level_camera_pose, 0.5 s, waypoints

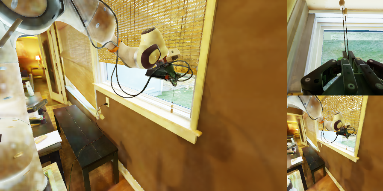R 185 166 753, 49 76 42, -65 0 76, 5. Camera 384, 0 30 95, 100 -2 0
R546541438549576542435500576005

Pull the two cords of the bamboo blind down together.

R546547438549576542435500576000
